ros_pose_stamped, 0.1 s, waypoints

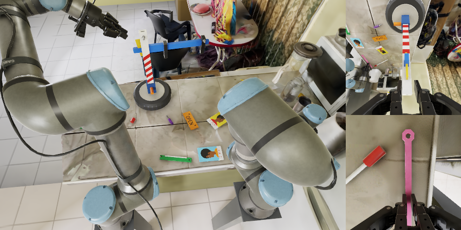R 219 -478 27, 0 0 -100, -100 -6 0, 12. L 623 202 439, 6 -73 -68, 100 9 -1, 27. Camera -155 49 945, 56 -3 -83, -9 -100 -3
right_pose: {position: {x: 0.2186, y: -0.4779, z: 0.0271}, orientation: {x: -0.728, y: 0.686, z: 0.000, w: 0.002}}
right_gripper: {position: 0.0115}
left_pose: {position: {x: 0.6235, y: 0.2020, z: 0.4386}, orientation: {x: 0.619, y: 0.676, z: -0.273, w: 0.293}}
left_gripper: {position: 0.0267}

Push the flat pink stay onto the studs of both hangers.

right_pose: {position: {x: 0.2306, y: -0.4671, z: 0.0739}, orientation: {x: -0.728, y: 0.686, z: -0.001, w: -0.001}}
right_gripper: {position: 0.0000}
left_pose: {position: {x: 0.6238, y: 0.2023, z: 0.4391}, orientation: {x: 0.617, y: 0.679, z: -0.274, w: 0.290}}
left_gripper: {position: 0.0262}
